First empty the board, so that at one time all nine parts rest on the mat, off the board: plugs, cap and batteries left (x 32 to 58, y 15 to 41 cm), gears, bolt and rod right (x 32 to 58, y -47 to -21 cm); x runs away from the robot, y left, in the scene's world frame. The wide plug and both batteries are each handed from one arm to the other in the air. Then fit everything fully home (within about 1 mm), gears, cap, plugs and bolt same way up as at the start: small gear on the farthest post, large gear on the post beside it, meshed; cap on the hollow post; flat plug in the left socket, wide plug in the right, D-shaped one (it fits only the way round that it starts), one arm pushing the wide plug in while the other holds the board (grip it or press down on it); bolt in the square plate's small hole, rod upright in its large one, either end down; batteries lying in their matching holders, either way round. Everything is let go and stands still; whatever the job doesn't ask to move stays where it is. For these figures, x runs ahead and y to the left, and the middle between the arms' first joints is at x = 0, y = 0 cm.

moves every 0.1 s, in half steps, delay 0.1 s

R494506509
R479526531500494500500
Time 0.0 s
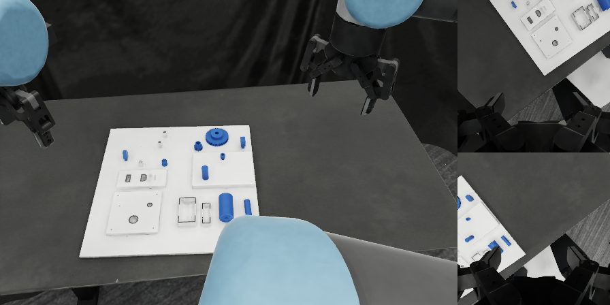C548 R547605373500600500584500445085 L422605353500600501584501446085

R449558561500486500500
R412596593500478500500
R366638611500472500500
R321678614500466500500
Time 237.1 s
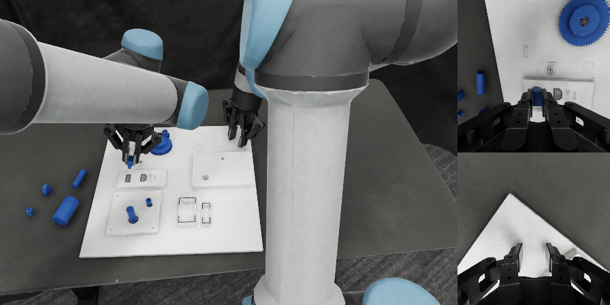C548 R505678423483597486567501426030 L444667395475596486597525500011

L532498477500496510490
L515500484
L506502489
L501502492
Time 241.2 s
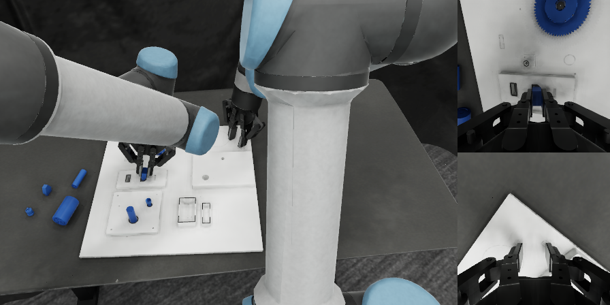C548 R505678423483597486567501426030 L450674391478597490597522503011

L498502500507500485490
L498502500506500489490
L500502500503500492490
hold
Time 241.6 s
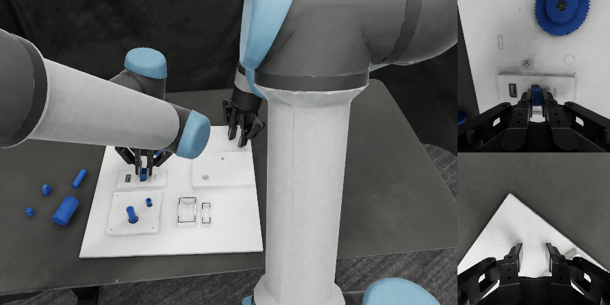C548 R505678423483597486567501426030 L450674391484598492599516504011

hold
hold
hold
hold
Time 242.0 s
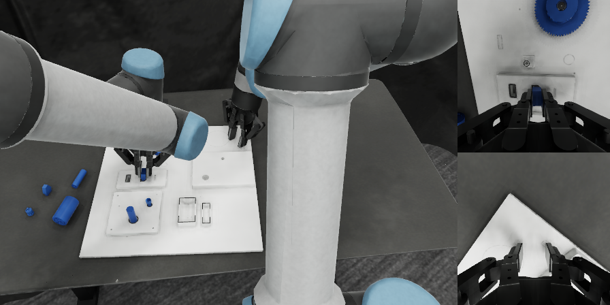C548 R505678423483597486567501426030 L450674391485599493599515504011

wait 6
L500500500503500494490
L498502500506500489490
L496502499509500483490
L496502499509500481490
L496502499510500479490
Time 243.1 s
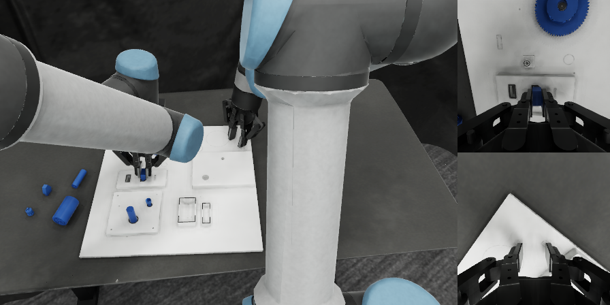C548 R505678423483597486567501426030 L450674391490599495599510504011

L496502499510500477490
L496504499509500483490
L498506500506500489490
L498506500503500494490
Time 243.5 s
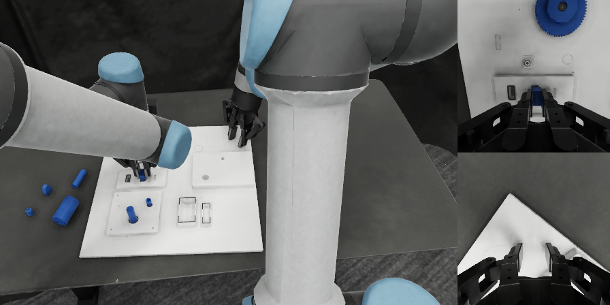C548 R505678423483597486567501426030 L449675391498600499600502505011

L498506500
L498506500
L498506500
L498506500
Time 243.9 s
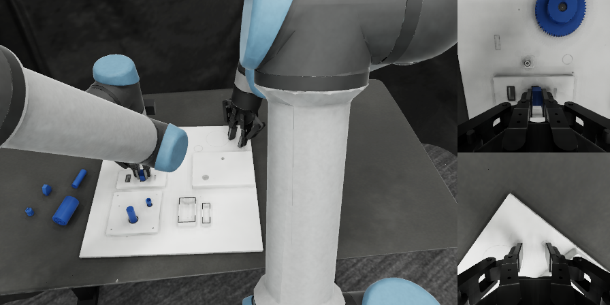C548 R505678423483597486567501426030 L449675391500600500600499505011

L500506500
L500506500
L500504500
L500504500500500500515
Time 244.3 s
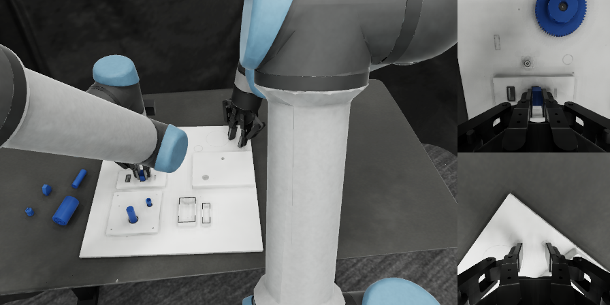C548 R505678423483597486567501426030 L449676391501600500600499505011

L500502500500500500515
L500500500500500500515
L500500500500500500515
L500500500500500500506
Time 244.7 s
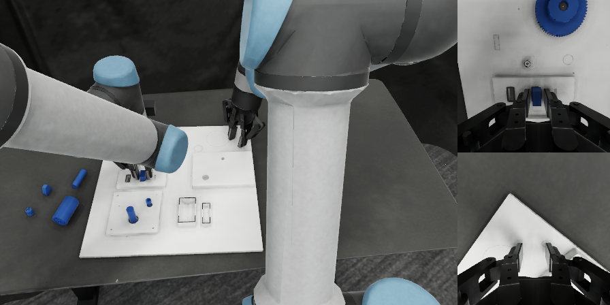C548 R505678423483597486567501426030 L449676391501600500600499505023

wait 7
R500492500 L500488500
R500480500 L500476500
R500468500 L500464500
R500458500 L500454502
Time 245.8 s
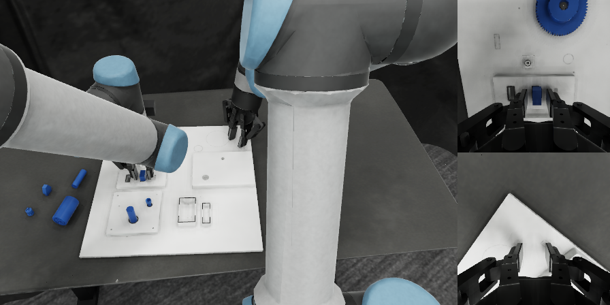C548 R505678422483597485567501426030 L449675391500600500600500505026

R500458502 L500456502
R500466502 L502466502
R500476502 L501476504
R500484502 L501484504
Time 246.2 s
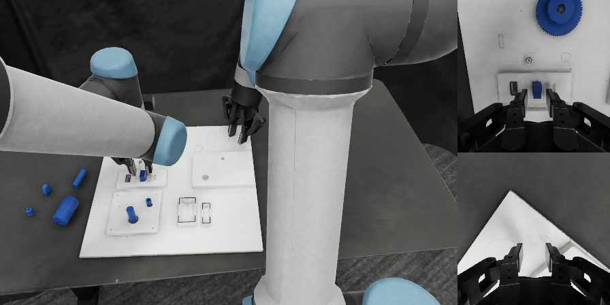C548 R505674422483597485567500426030 L449671390500600499600500505026

R499488504 L501490504
R499490504 L501492504
R499490504 L501492504
R499492504 L501494504
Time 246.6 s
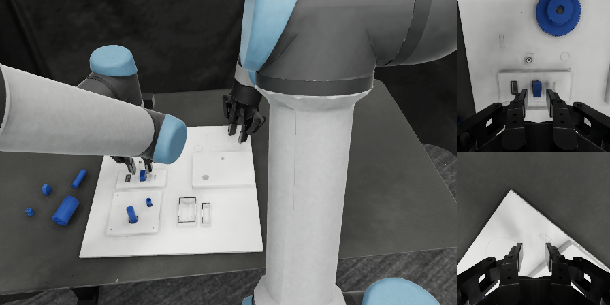C548 R505673422483597485567500426030 L449670391500600499600500505026

R500494502 L500494502
R500496502 L500498502
hold
hold
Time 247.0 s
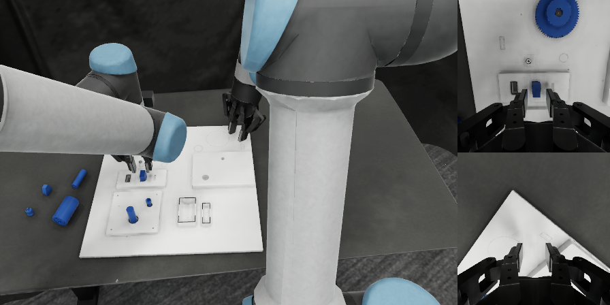C548 R505672422483597485567501426030 L449669391501600500600499505026

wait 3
R505492493
R518468475503500496500
R539432448505498495500
R561398411510498489500
R582370374512500488500
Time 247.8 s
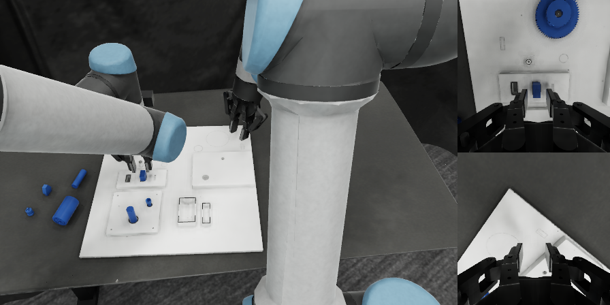C548 R507668420484598487568501426030 L449669391501600500600499505026

R596360340515500484500
R600364312515500482500
R601380298515500480500
R593404294515500480500
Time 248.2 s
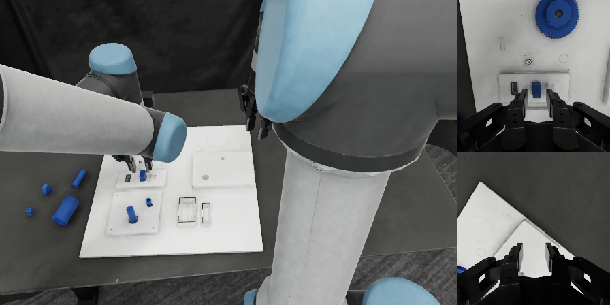C548 R518652403490599492568501427030 L449669391501600500600499505026

R581432307513500482500
R564456332511502484500
R548476372508502489500
R531490414505502493500
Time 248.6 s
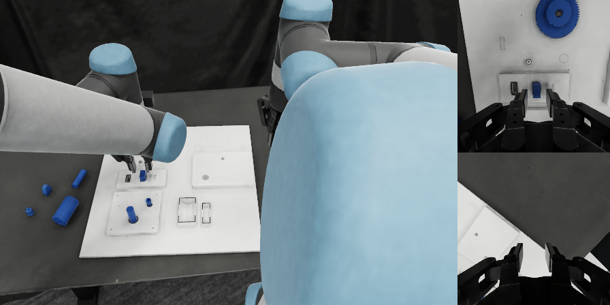C548 R527641380497600499568501427030 L449669391501600500600499505026

R519498448
R511502473
R506504487
R505504493
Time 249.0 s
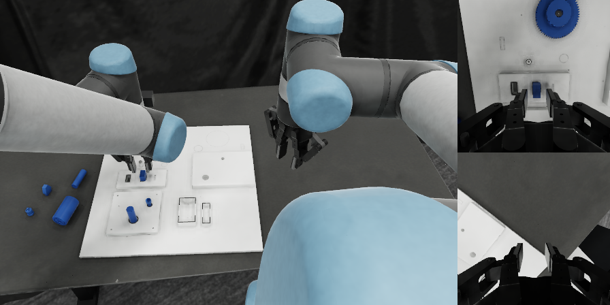C548 R530640372499600501568501426030 L449669391501600500600499505026

R503504496
hold
hold
hold
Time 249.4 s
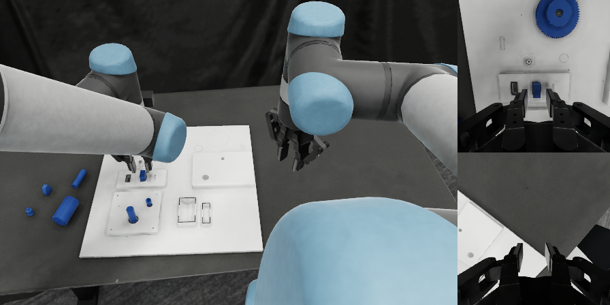C548 R531641371500600500567500426030 L449669391501600500600499505026

hold
L492500501
L465500502500504500500
L429502502500508500500
L386502501500514500500
L344504496500520500500
L313504489500524500500
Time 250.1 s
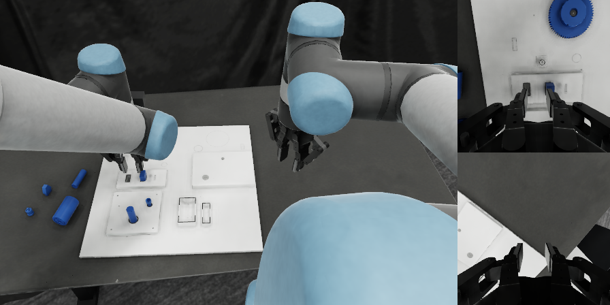C548 R531641371500600500567500426030 L442670391500600500600500502026

L293504480500528500500
L284504468500528500500
L290504457502528500500
L307504452502526500500
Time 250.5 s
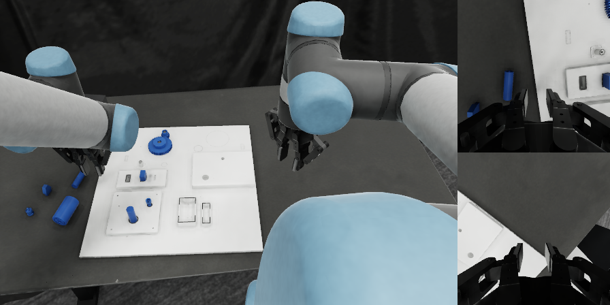C548 R530641372500600500567500426030 L418671389500600499600500491026

L336502452502522500500
L377500461502518500500
L419498472502512500500
L454498484500506500500
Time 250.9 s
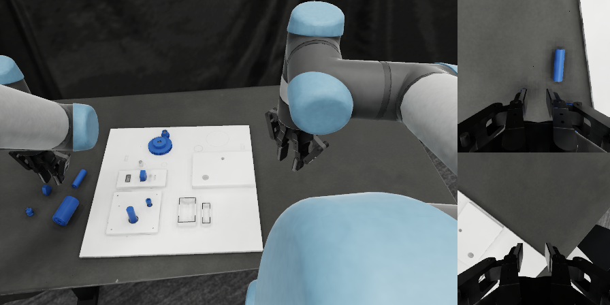C548 R530641372500600500567500426030 L398672384500600499598500481026

L477496492
L488496498
L494496501
L496496501
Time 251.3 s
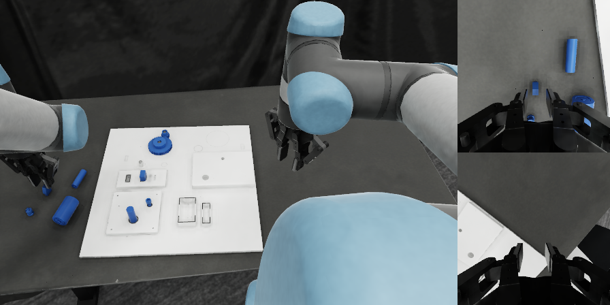C548 R530641372500600500567500426030 L394672382500600499598499479026

L497494504
L499496504
L499496504
L501496504
